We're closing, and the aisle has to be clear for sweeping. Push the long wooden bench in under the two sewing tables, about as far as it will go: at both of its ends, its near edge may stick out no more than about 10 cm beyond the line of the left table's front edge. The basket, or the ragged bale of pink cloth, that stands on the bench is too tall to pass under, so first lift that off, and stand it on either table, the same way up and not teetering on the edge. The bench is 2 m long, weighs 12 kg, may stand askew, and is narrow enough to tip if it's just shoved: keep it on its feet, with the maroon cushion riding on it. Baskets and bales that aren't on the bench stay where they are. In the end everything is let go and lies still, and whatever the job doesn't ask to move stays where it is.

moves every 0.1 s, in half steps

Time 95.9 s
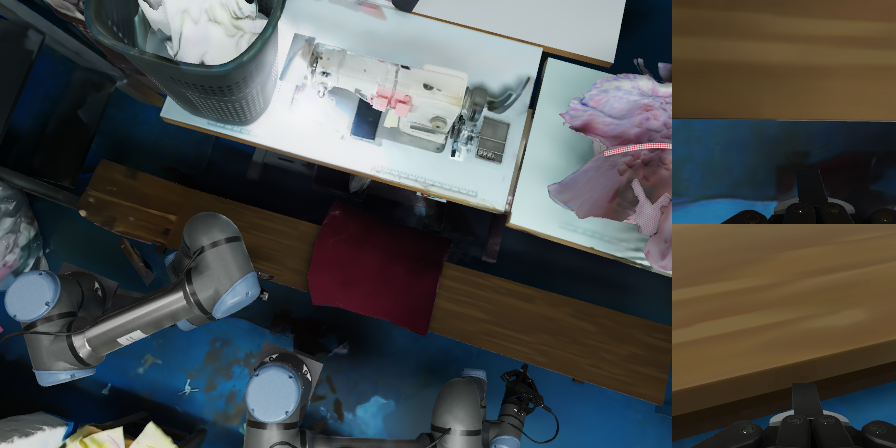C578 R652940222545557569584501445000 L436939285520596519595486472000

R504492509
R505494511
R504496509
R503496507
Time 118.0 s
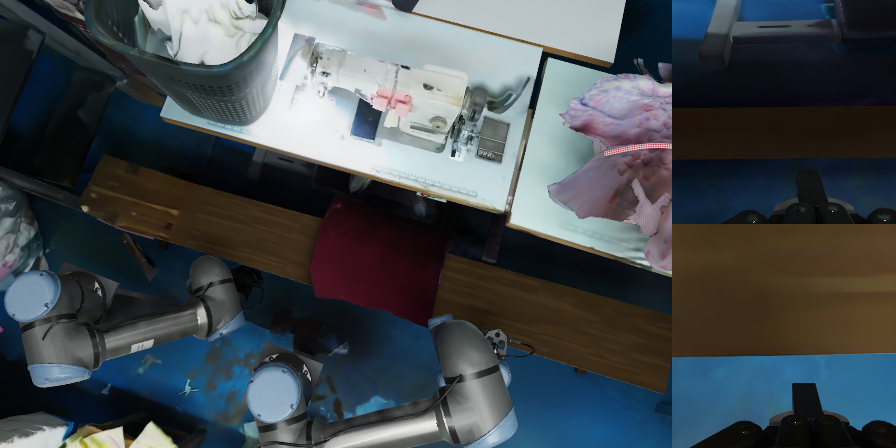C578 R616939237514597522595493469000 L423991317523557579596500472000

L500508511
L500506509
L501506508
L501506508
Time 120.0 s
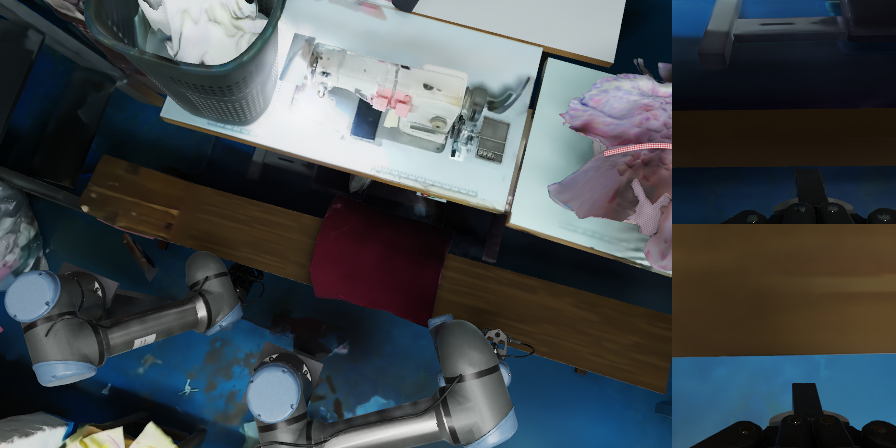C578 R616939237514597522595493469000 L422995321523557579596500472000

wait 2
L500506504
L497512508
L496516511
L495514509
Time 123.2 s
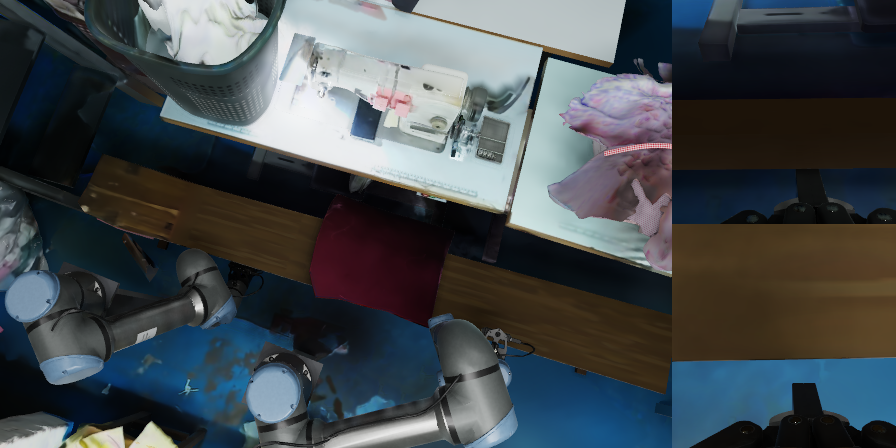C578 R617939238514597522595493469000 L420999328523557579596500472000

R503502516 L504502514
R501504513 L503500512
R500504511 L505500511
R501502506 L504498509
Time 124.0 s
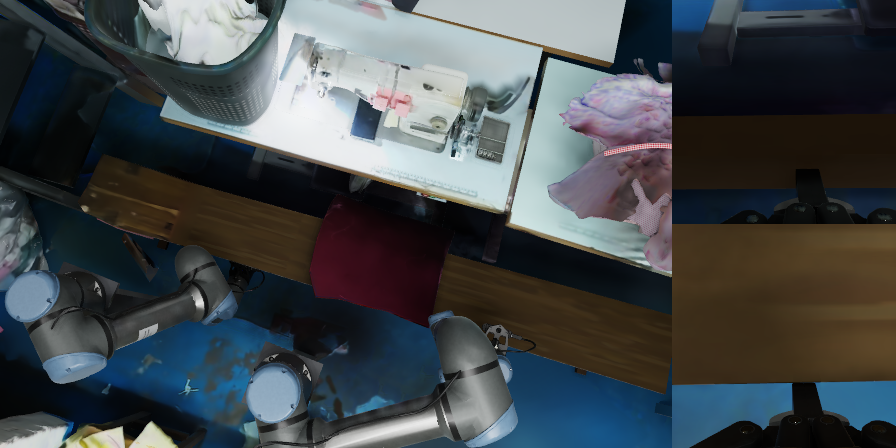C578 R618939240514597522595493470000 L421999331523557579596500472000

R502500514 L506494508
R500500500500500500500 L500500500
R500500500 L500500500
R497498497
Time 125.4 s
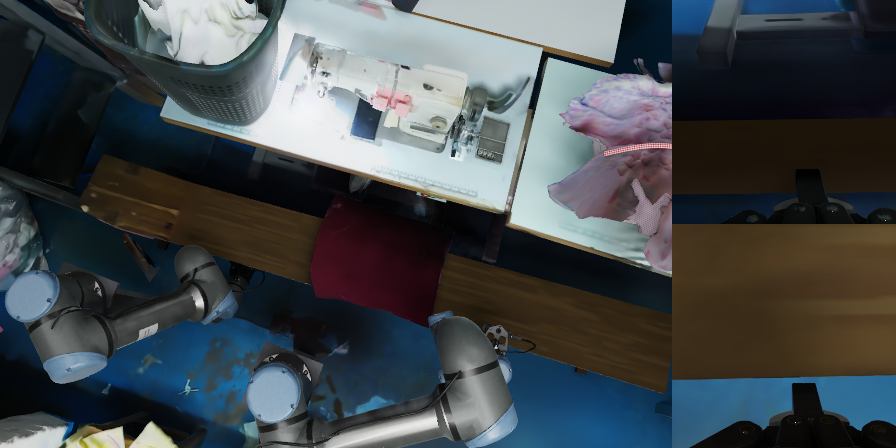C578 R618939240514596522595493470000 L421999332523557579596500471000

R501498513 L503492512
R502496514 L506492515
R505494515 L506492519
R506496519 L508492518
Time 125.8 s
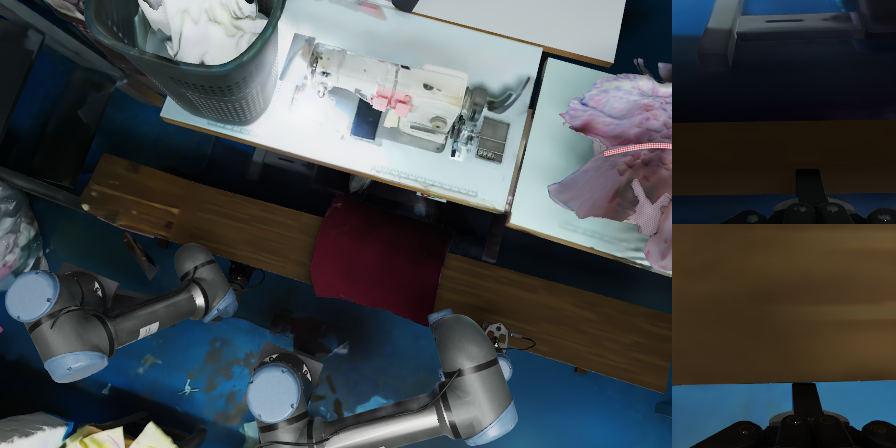C578 R617939241514597521595494469000 L421999333523557579596501471000

R500500500 L500500500
R500500500500500500500 L500500500
R496500486 L499502487
R496502486 L499502494
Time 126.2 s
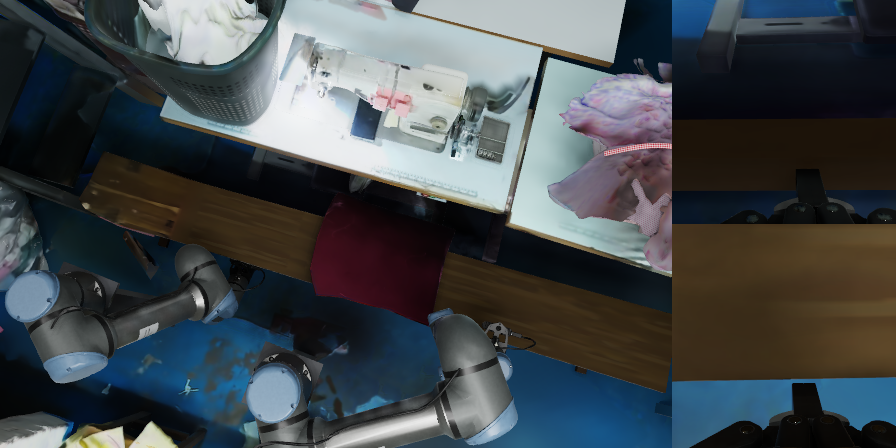C578 R617939241513597521595494469000 L422999333523556579596500472000

R498500490 L496502495
L497502497
L497502497
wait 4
R502502506 L502504504
R503502512502498499500 L502506506
R503502512 L503508507
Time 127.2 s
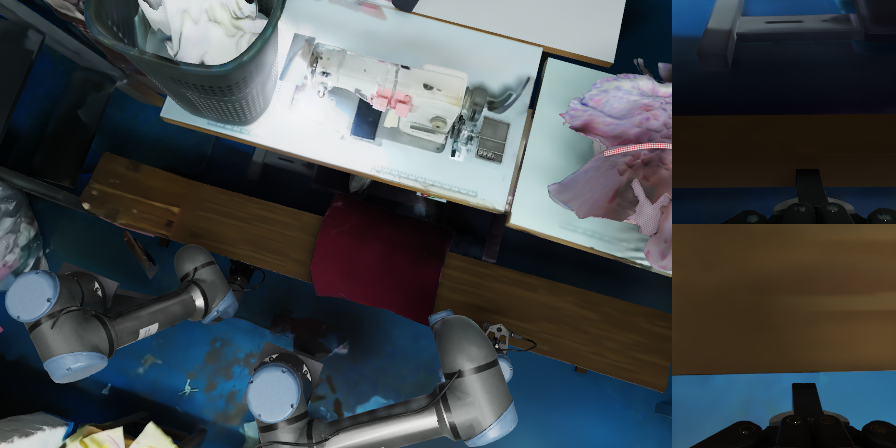C578 R618939241514597522595493469000 L422999333523556579596500472000

R498504512 L501504506
R498504510 L501502506
R498504510 L500500504
R497504508 L502498504
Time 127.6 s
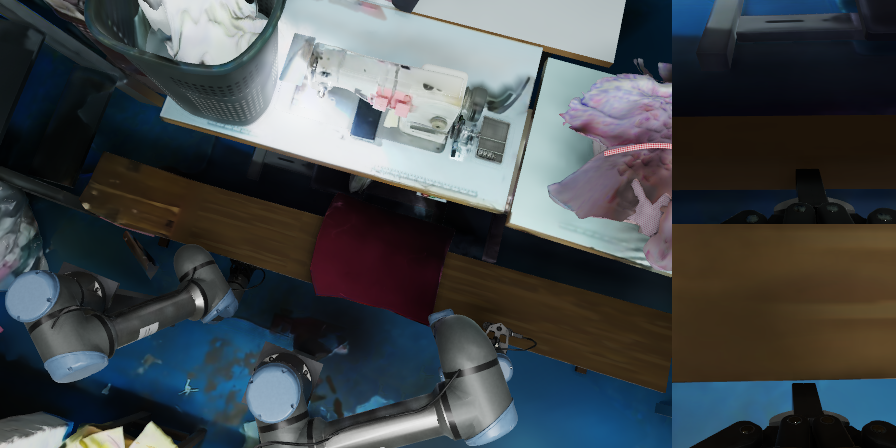C578 R618939242514596522595493470000 L422999333523556579596500472000

R499504507
R497504508 L502498504
R499502507 L502496504
R499500507 L503496503
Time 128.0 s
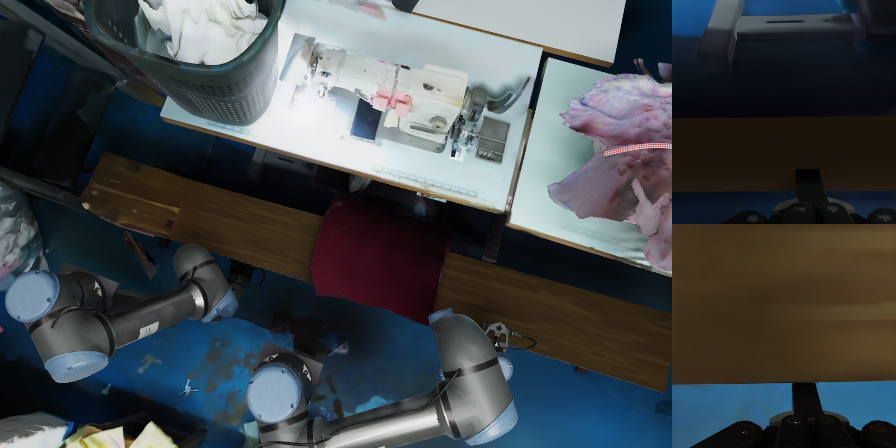C578 R618939242514597522595493470000 L421999334523556579596500472000

R499498507 L503496503
R500498509 L503498503
R500498509
R502498510 L502498504
R502496510 L502498504
R502496510 L502498504
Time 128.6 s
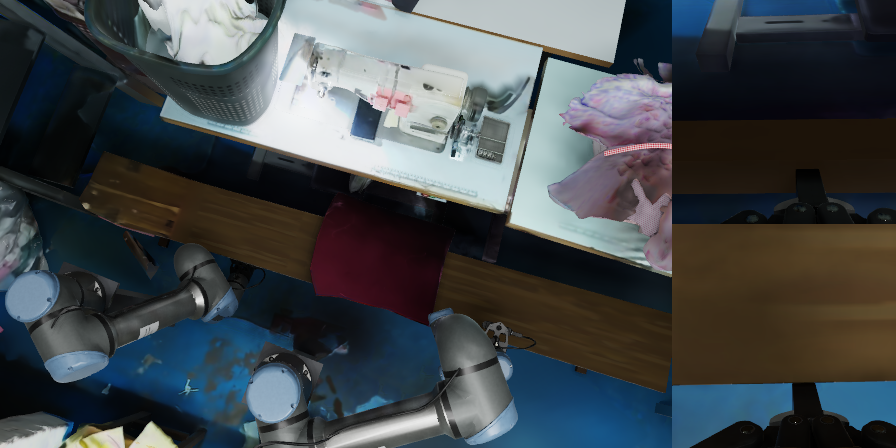C578 R618939242513597522595494469000 L422999334523557579596500471000

R503496512 L502496506
R503494512 L502496506
R504494514 L502496506
R504494514 L502496506
R504494514 L502496506
R504494514 L502494506
R504494514 L502494506
R504494514 L503494507
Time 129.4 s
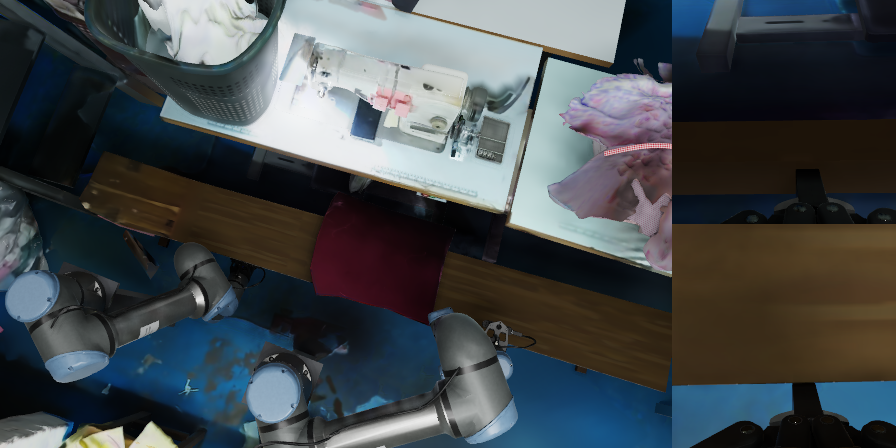C578 R618939243513597521595494469000 L422999334523557579596500471000

R504494514 L503496507
R506494513 L503496507
R506494513 L503496507
R500500500500500500500 L500500500
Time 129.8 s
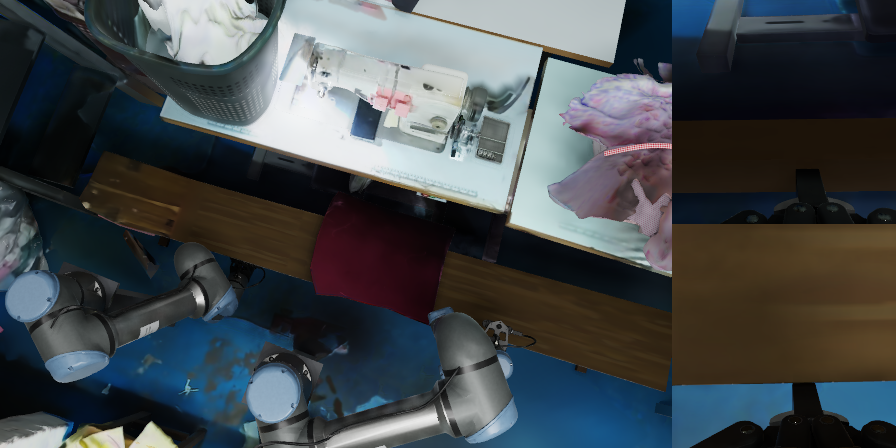C578 R618939243513597521595494469000 L422999335523557579596500471000

hold
R498500490 L497500488
R498500490 L500498491
R498500490 L500498491
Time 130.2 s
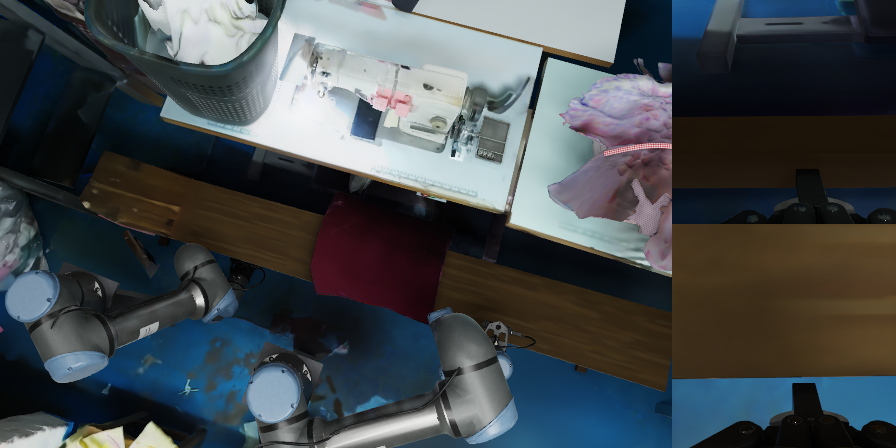C578 R617939242513597522595494470000 L422999334523556579596500472000

R500500496 L496502495
L497502497
L497502497
L497502497
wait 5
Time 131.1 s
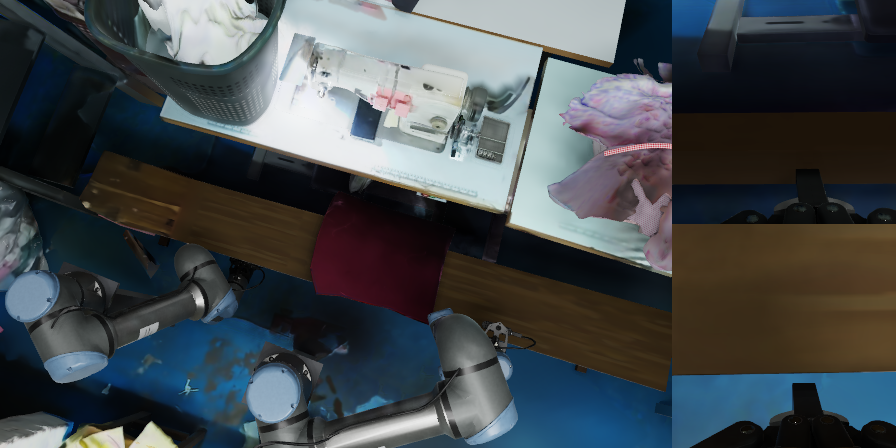C578 R617939242513597522595494470000 L421999333523556579596500472000

R501500502 L501502502
L502504504
R502502504 L502506504
R502502506502498499500 L502504504
R502502506 L502504504
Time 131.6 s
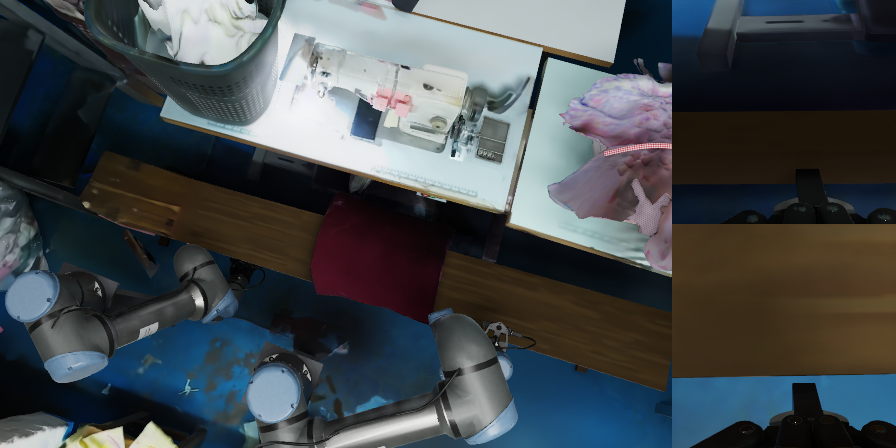C578 R618939242514597522595494470000 L422999333523556579596500472000

R501502506 L502504506
L502504506
R500500504 L500502504
R501500506 L500500504
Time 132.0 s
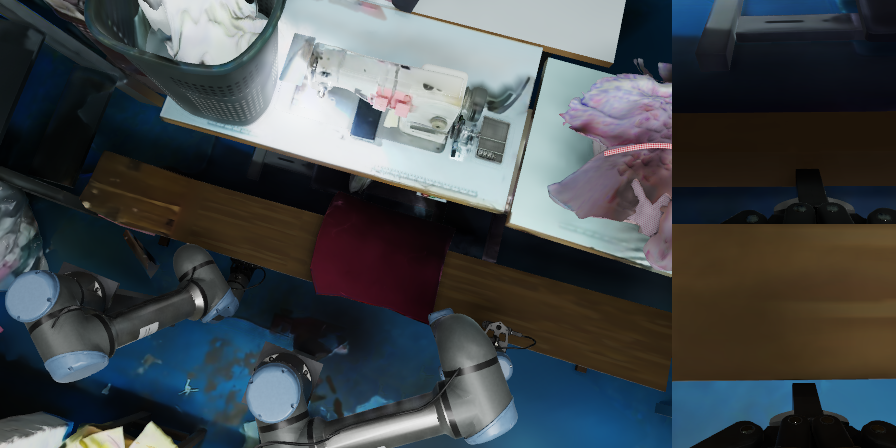C578 R618939243514596522595494470000 L422999334523556579596500472000

R501500506 L500500504
R502498510 L502498506
R501496513 L503494507
R500496511 L502494506
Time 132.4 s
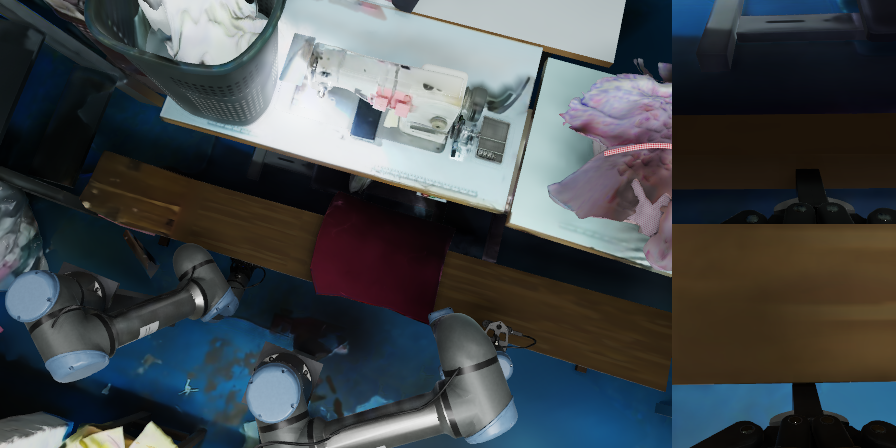C578 R618939243513597522595494470000 L422999335523557579596500472000

R502496510 L504494505
R502496510 L503498503
R502496510 L503498503
R502496510 L503498503
R502496510 L503498503
R502496510 L503498503
R502496510
R502496510
R502496510
R502496510
R502496510
R502496510
R502496510 L502498506
R503494512 L502496506
R503494512 L502496506
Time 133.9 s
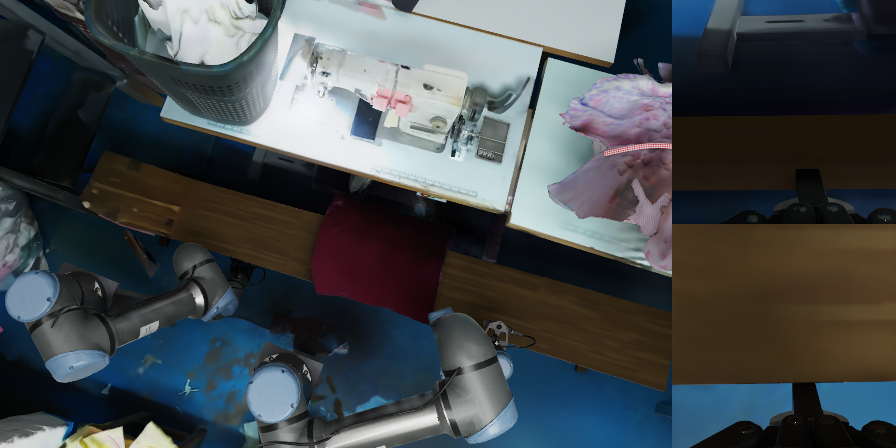C578 R618939243513597522595494470000 L422999335523557579596500472000

R500500500 L500500500
hold
L498502496
L497502497
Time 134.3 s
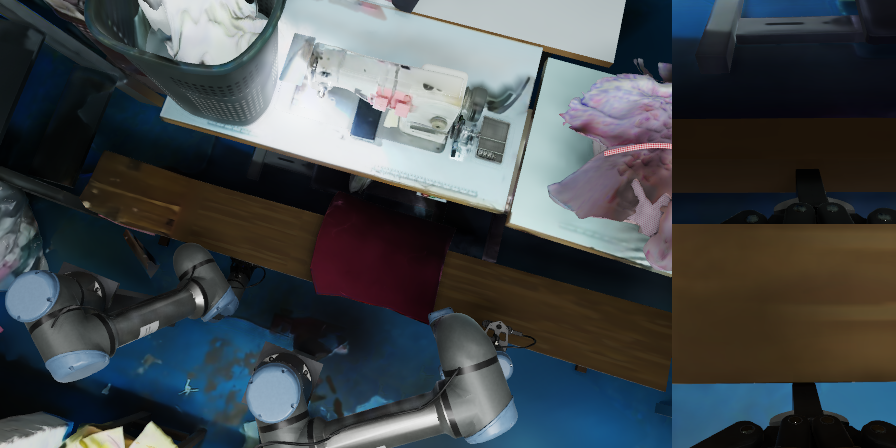C578 R618939243513597522595494470000 L422999335523556579596500472000

L497502497
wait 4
L491500500
L485500500
L479500502
L479502502
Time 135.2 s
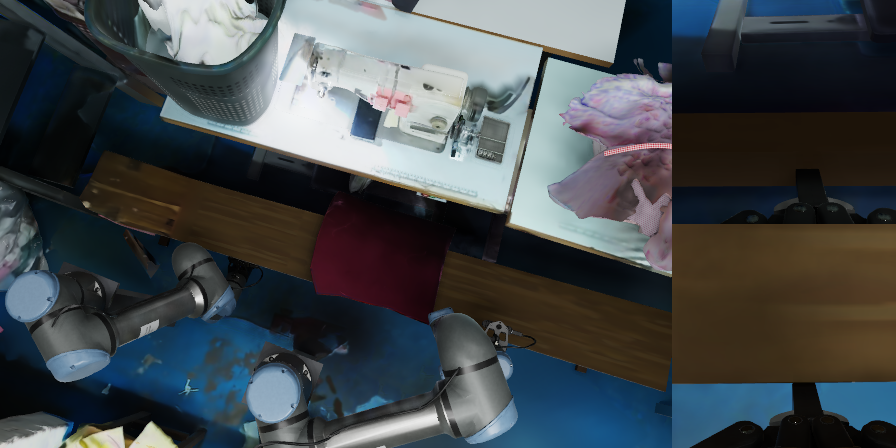C578 R618939243514597522595494470000 L419999335523556579596500472000

L481502502
L487500501
L490500502
L489500505
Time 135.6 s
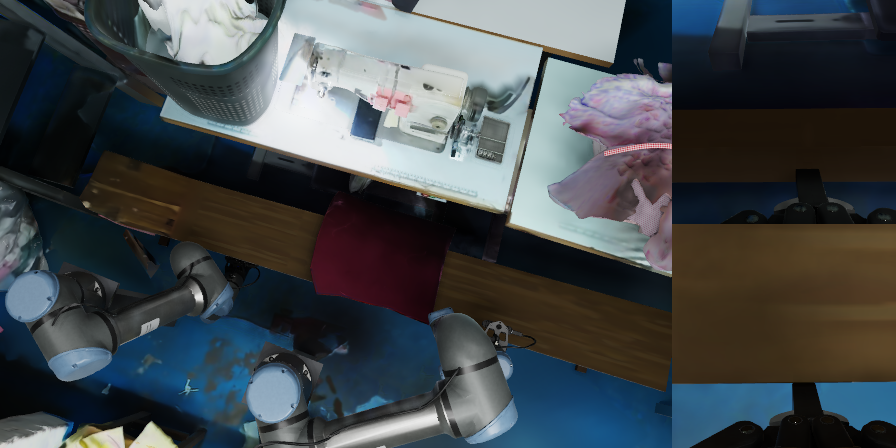C578 R618939243514597522595494470000 L417999335523556579596500472000

L489500505
L489500505
L488502503
L489502505
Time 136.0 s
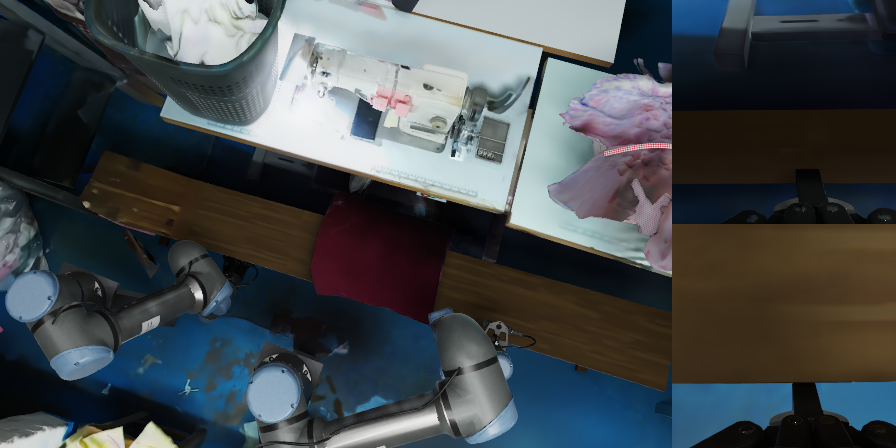C578 R618939243514597522595494470000 L415999336523556579596500472000

L491502504
L495500504
L494500502
L494500502
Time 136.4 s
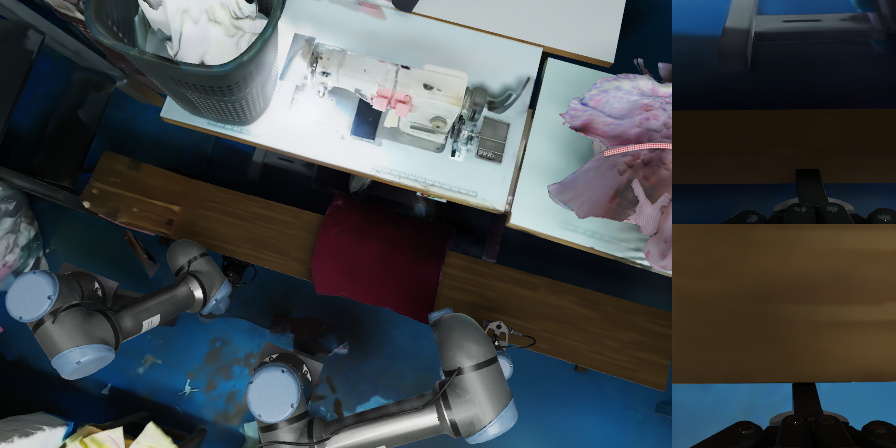C578 R618939243514597522595494470000 L414999336523556579596500472000

L493500503
L494500502
L494500502
L494500501
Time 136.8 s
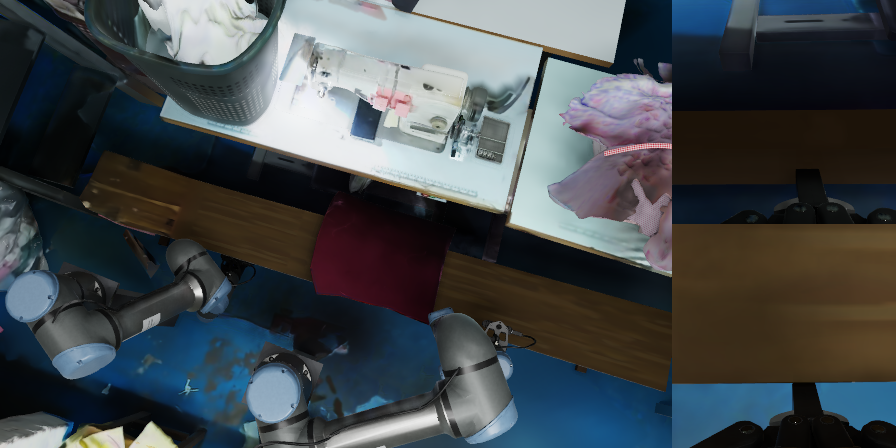C578 R618939243514597522595494470000 L413999337523556579596500472000

L492500501
L494500501
L494502502
L494502502
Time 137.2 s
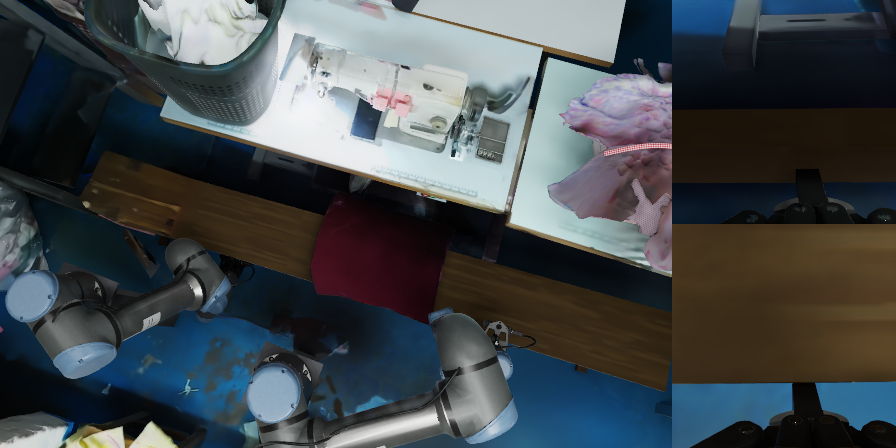C578 R618939243514597522595494470000 L412999337523556579596500472000

L494500502
hold
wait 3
L500500504
L501500506
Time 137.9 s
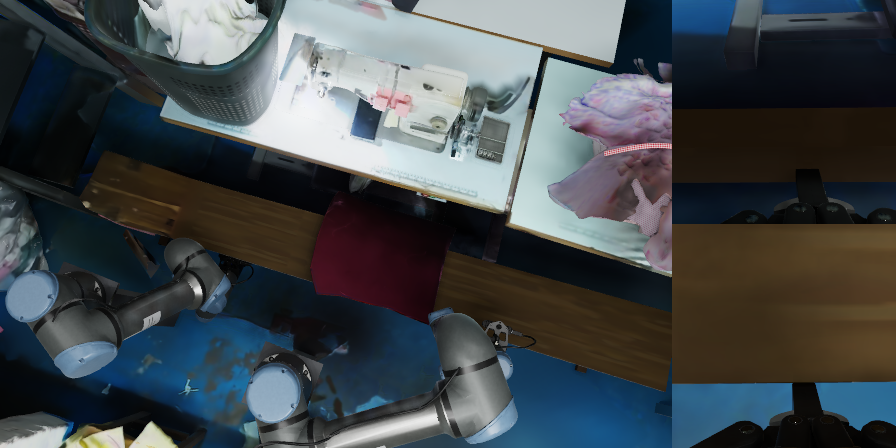C578 R618939243514597522595494470000 L411999337523556579596500472000

L503500507
R501500502 L503500507
R502498504 L503500507
R502498504 L502498506
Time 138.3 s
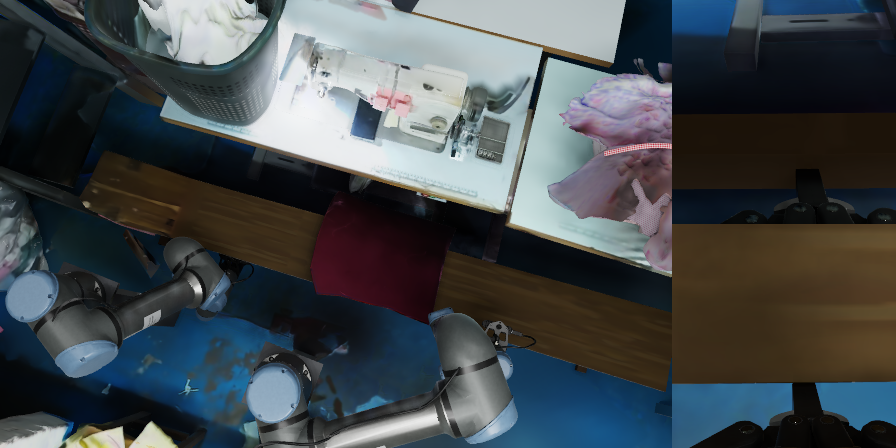C578 R618939243514597522595494470000 L411999338523556579596500472000

R502498506 L503498503
R502496506 L503496503
R503496507 L504496505
R503494507 L504496505
R504494509 L504496505
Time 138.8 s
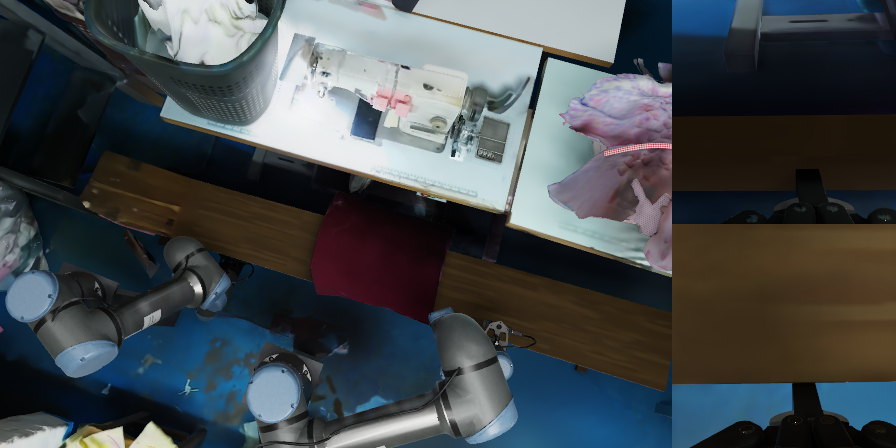C578 R618939243513597522595494470000 L411999338523557579596500472000

R505494511 L504496505
R505494511 L506496504
R506492513 L507494506
R506492515 L507494506
R506492515 L506494508
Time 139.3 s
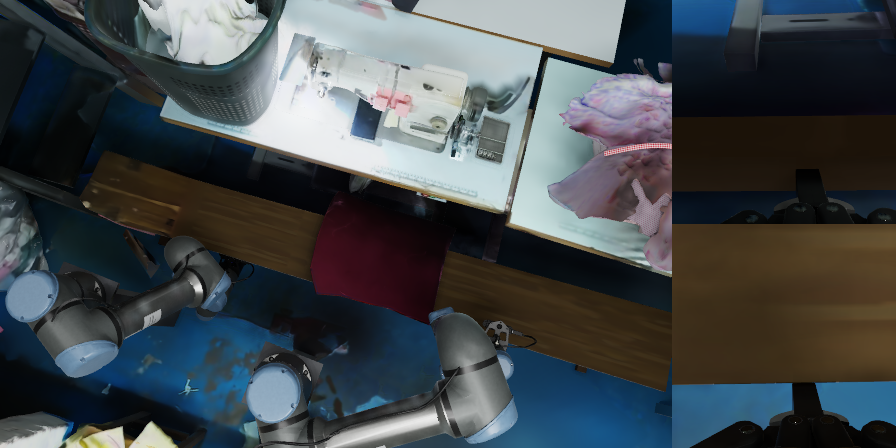C578 R618939243513597522595494470000 L411999338523557579596500472000

R507492517 L506496508
R505492517 L507496510
R506494519 L507496510
R508494518 L507496510
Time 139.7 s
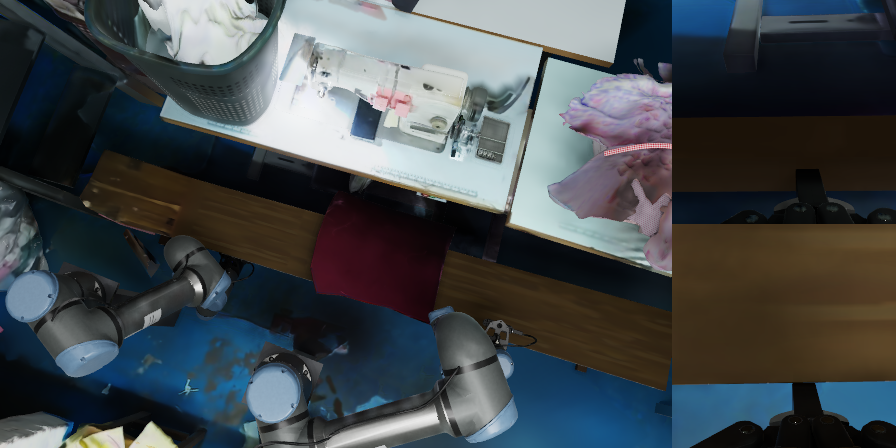C578 R618939244513597522595494470000 L412999339523557579596500472000

R508494518 L507496510
R505494517 L507496510
R505494517 L507496510
R505494517 L507496510
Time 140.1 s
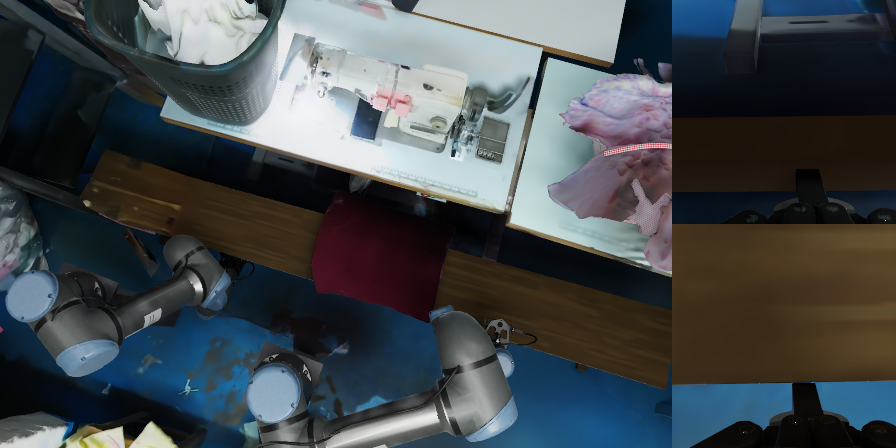C578 R618939244513597522595494470000 L412999339523557579596500472000

R505494517 L507496510
R505496517 L507496512
R505496517 L507496512
R505494517 L507496512
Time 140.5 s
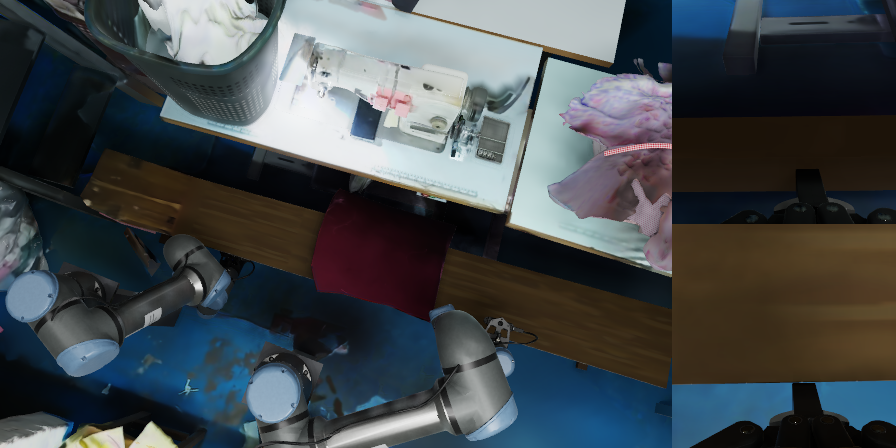C578 R619939245513597522595494470000 L412999340523557579596500472000

R505496517 L507496510
R505496517 L507496510
R505496517 L507496512
R503496516 L507496512
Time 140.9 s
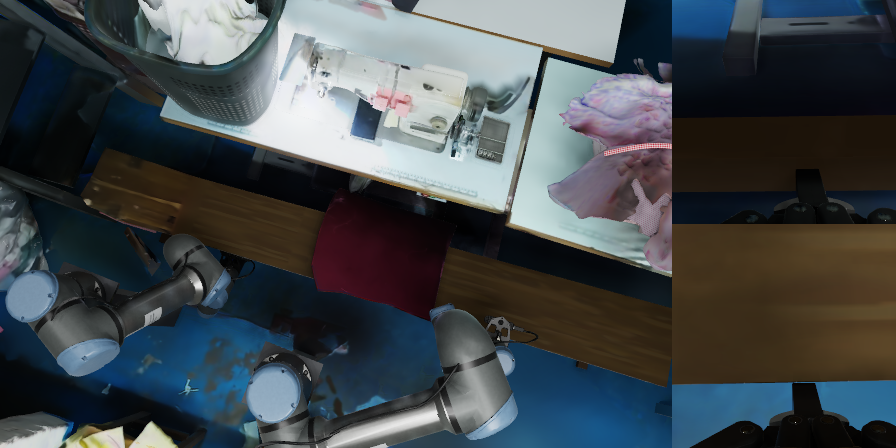C578 R619939246513597522595494470000 L412999341523557579596500472000

R503496516 L507496512
R503496516 L507496510
R503496518 L507496510
R505496517 L507496510
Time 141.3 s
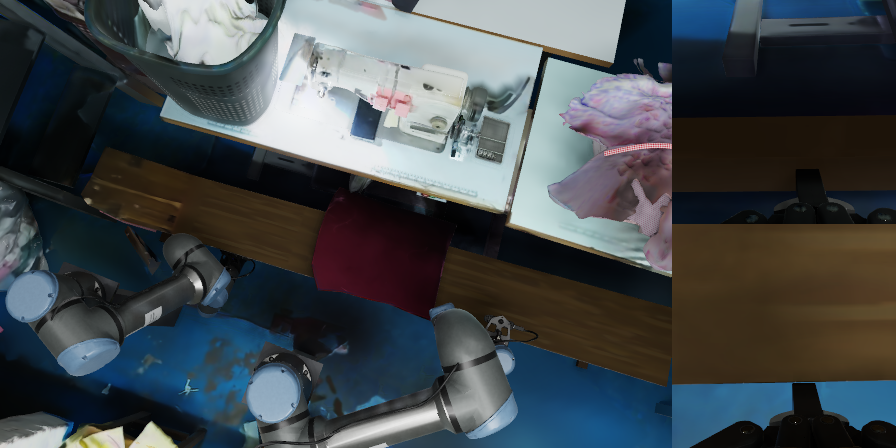C578 R619939247513597522595494470000 L412999342523557579596500472000

R505496517 L507496512
R505496517 L507496512
R503496518 L507496512
R503498518 L507496510
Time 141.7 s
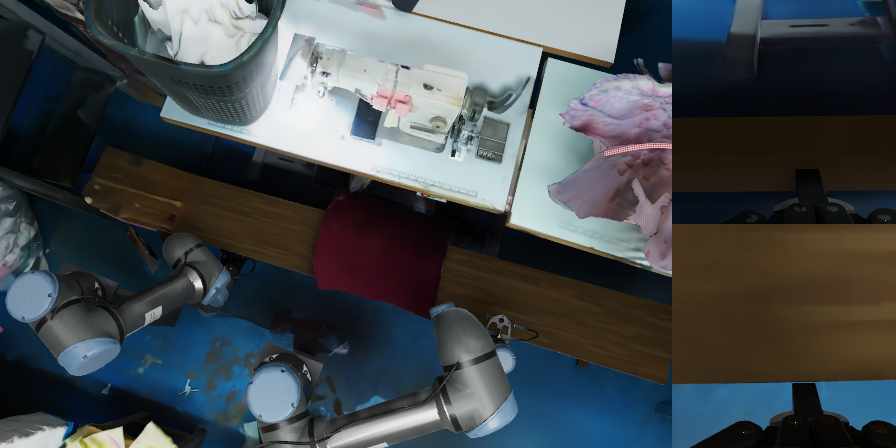C578 R620939247513597522595494470000 L413999342523557579596500472000

R503498516 L507496510
R503498516 L507496510
R503496516 L507496512
R503496518 L507496512
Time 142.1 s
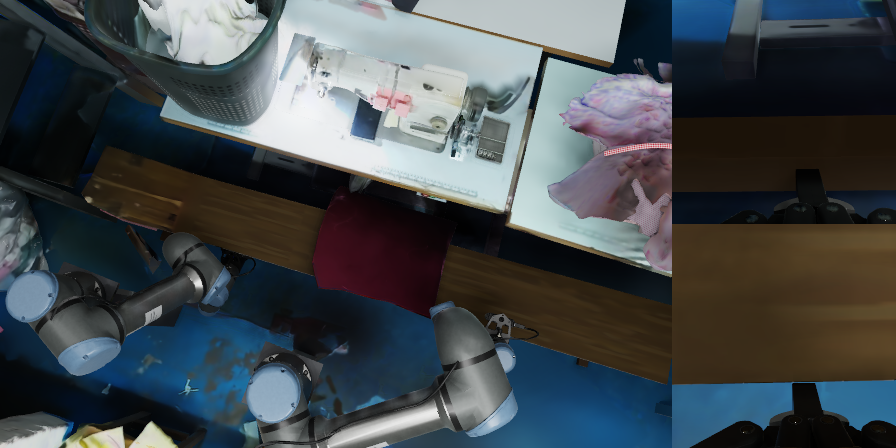C578 R620939248513597522595494470000 L413999343523557579596500472000

R503496518 L507496512
R500500500 L500500500
R500500500500500500500 L500500500
R499500494 L494500485
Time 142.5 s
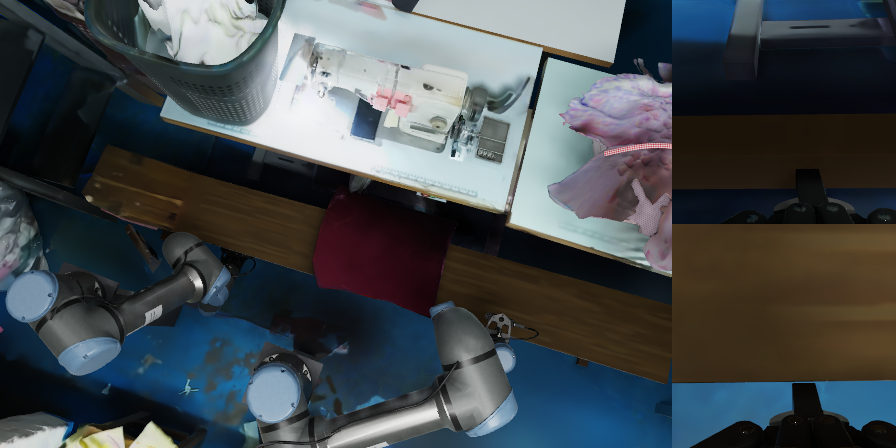C578 R620938248514596522595494470000 L413999343523557579596500472000

R496502491 L497502488
R497500493 L495502489
L498502494
hold
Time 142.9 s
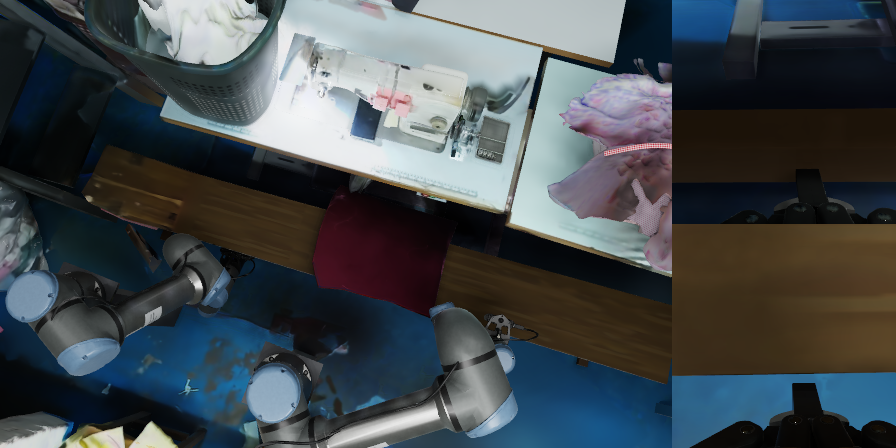C578 R619939247513597522595494470000 L412999342523556579596500472000

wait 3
R503502501 L492506506
R502506504501498497500 L486508513
R502506504 L480508515
R498506501 L481502511
R498504501 L479500507
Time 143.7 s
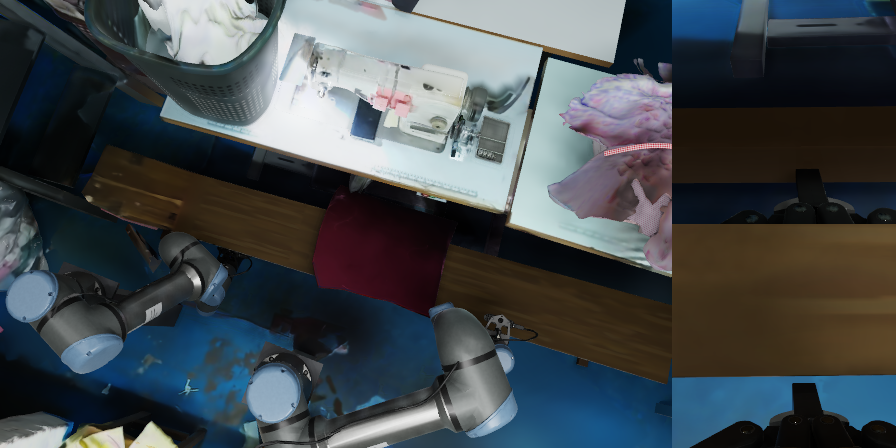C578 R620939248514596522595493470000 L409999344523556579596500472000

R498504501 L479500507
R498504501 L476500506
R498504501 L476500506
L476500506
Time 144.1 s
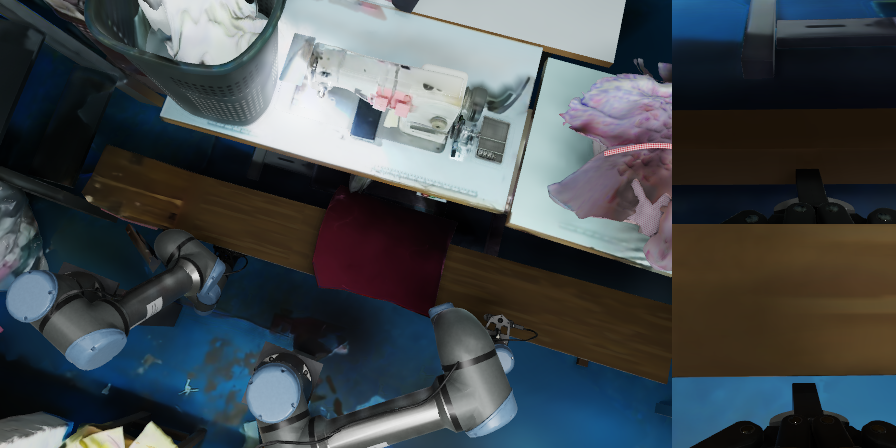C578 R620939248514596522595493470000 L405999345523556579596500472000

L478502505
R499500503 L487502506
R501500506 L496500506
R501498506 L501498506
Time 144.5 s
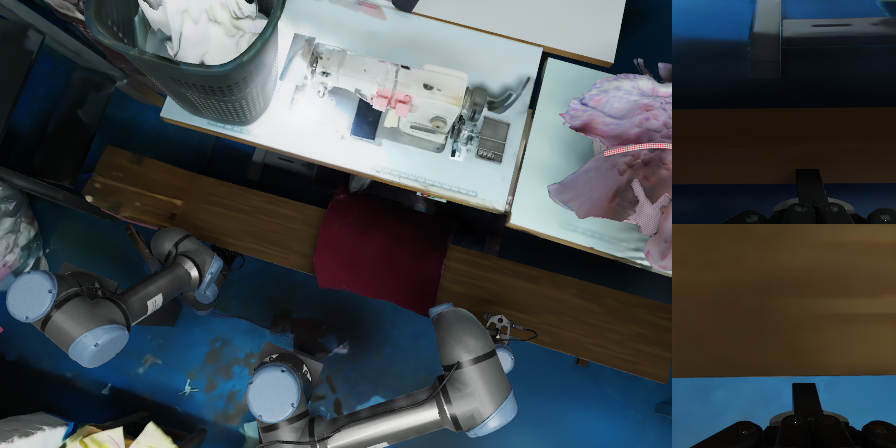C578 R620940248514596522595493470000 L403999346523556579596500472000

R501498508 L503498507
R501498508 L503496507
R502496510 L505496507
R504496509 L504494505
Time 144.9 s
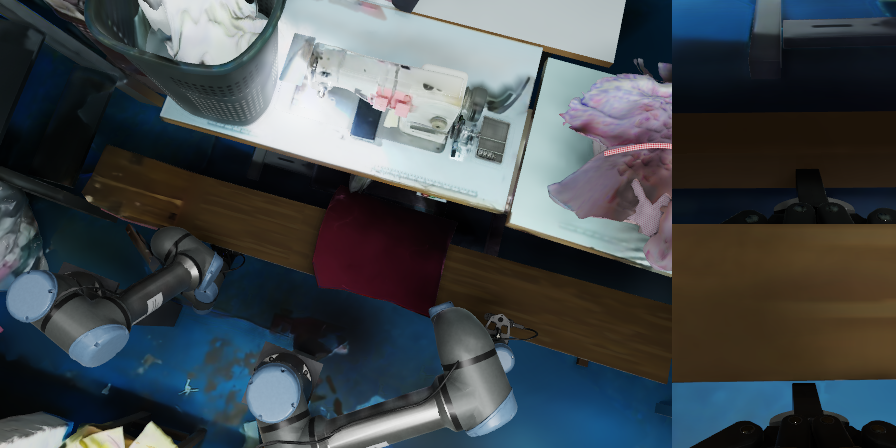C578 R620940248514596522595493470000 L403999346523557579596500472000

R502494510 L504494505
R504494509 L504494505
R504492509 L504494505
R505492511 L505494507
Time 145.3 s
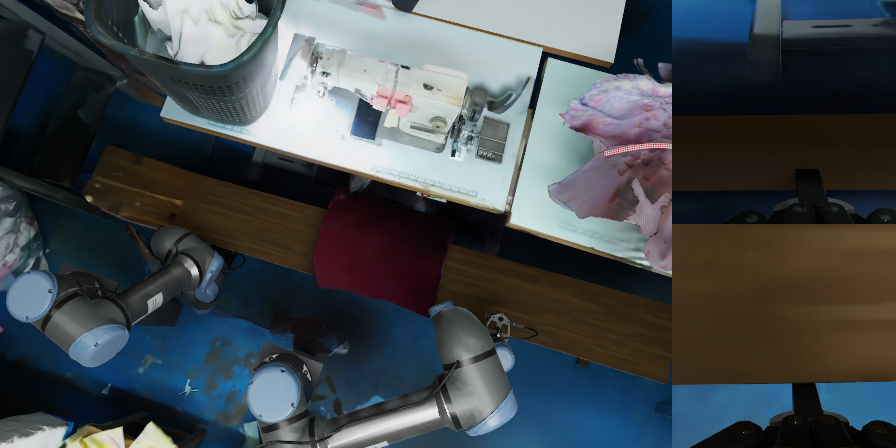C578 R620940248514597522595493470000 L404999346523557579596500472000

R505492511 L505494507
R506492513 L504494509
R506492513 L504494509
R506492515 L505494511
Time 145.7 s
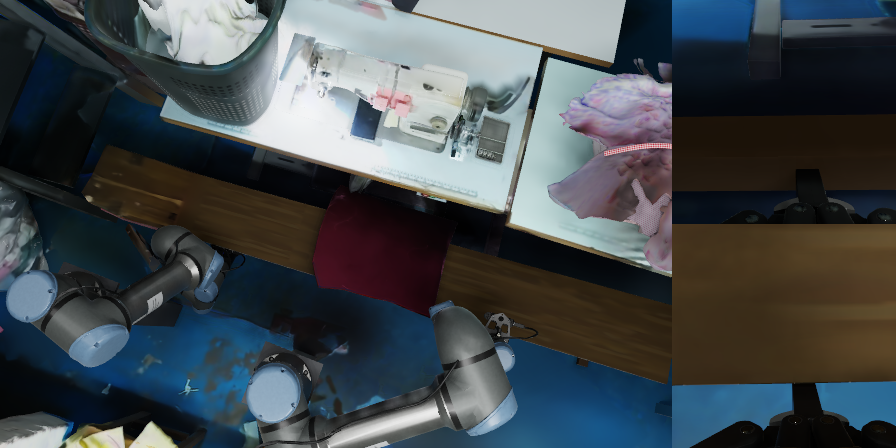C578 R620939248514597522595493470000 L404999346523557579596500471000

R507492517 L506494513
R508492518 L506494515
R508492518 L506494515
R508492518 L506494515
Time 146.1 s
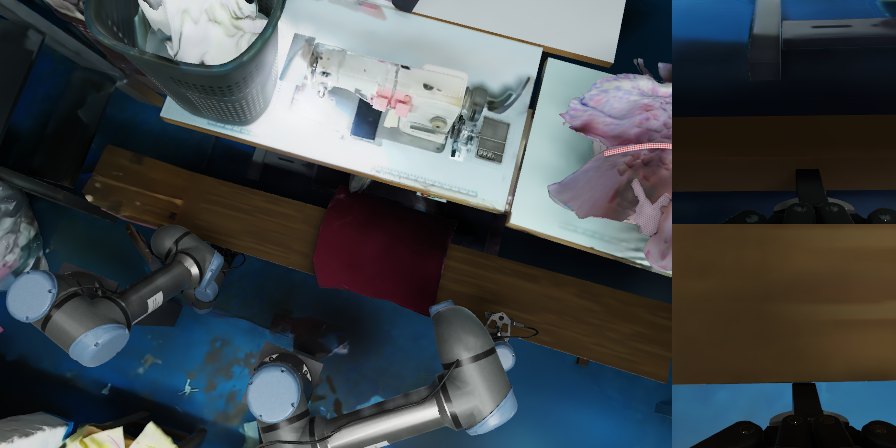C578 R620939249513597522595494470000 L404999347523557579596500471000

R500500500500500500500 L500500500
R500500500
R497500497 L498500490
L498500490
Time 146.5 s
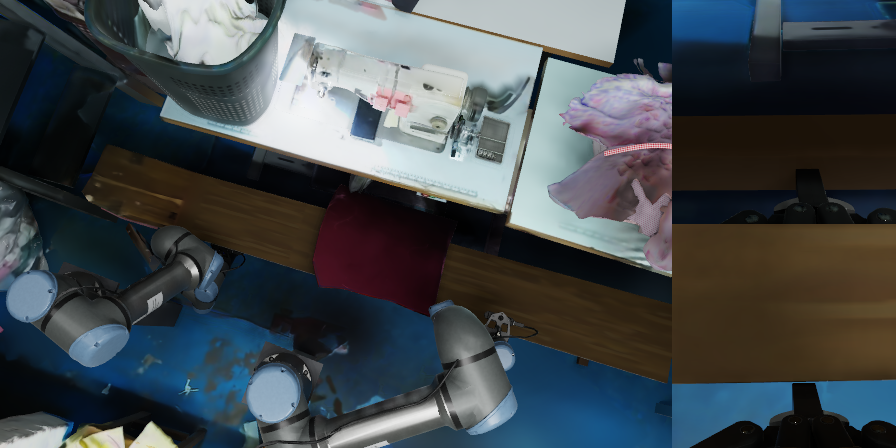C578 R620940249513597522595494470000 L404999347523556579596500472000

L497500493
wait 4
R501500502 L501500502
R502500504501498497500 L502500506
R502500506 L503500507
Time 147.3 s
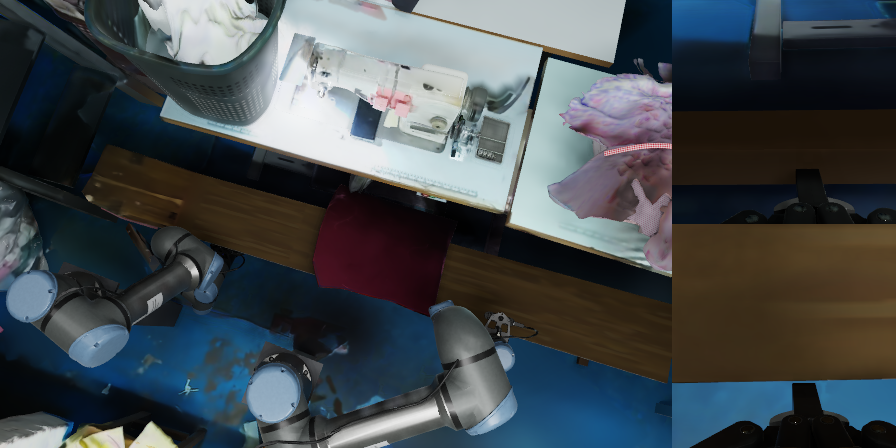C578 R620939249514597522595493470000 L403999346523556579596500472000

R501500506 L503500507
R498500505 L505498507
R499500507 L505496507
R499500507 L505496507
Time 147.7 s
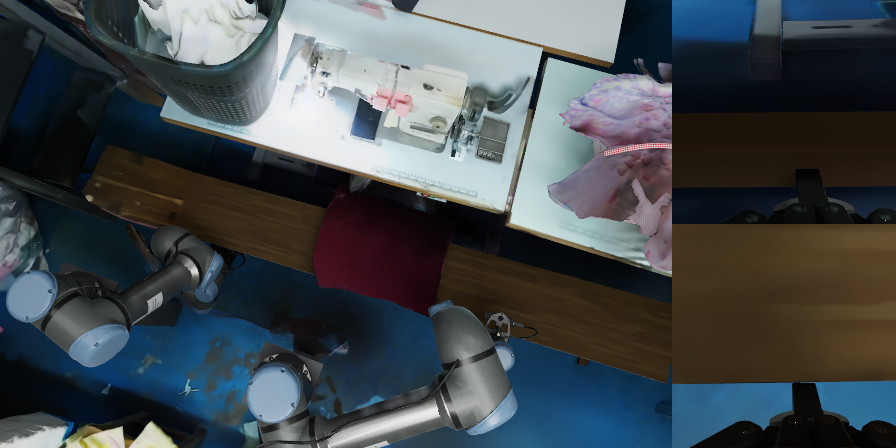C578 R620939249514596522595493470000 L404999347523557579596500472000

R501498508 L505496507
R502498510 L505496507
R502496510 L505496507
R501496513 L504496505
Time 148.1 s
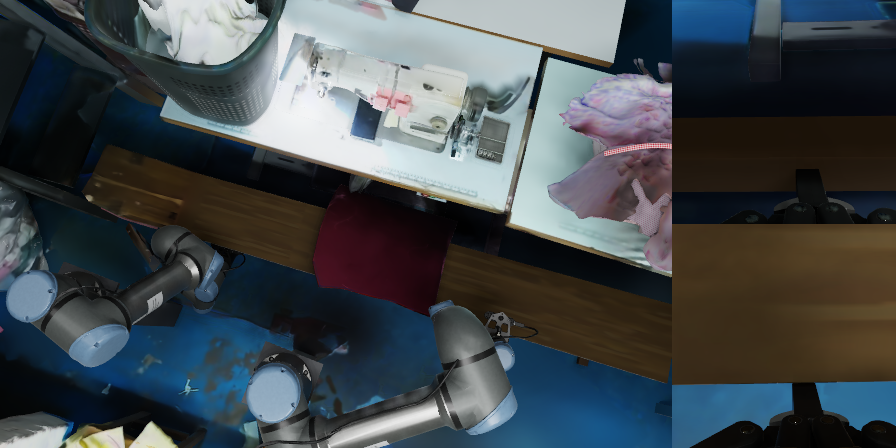C578 R620939249514597522595493470000 L404999347523557579596500472000

R501494513 L505496507
R502494514 L505494507
R502494514 L506494508
R505496515 L506494508
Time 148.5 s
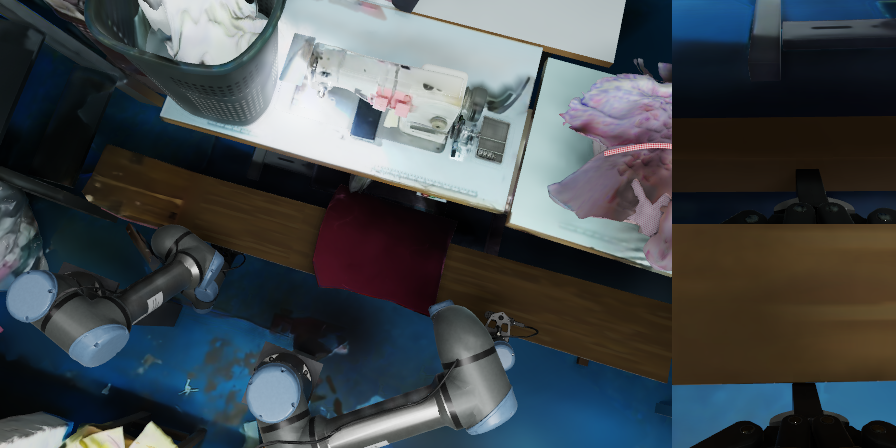C578 R620939249514597522595493470000 L404999347523557579596500472000

R505496517 L507496510
R504494520 L506496513
R500500500500500500500 L500500500
R500500500
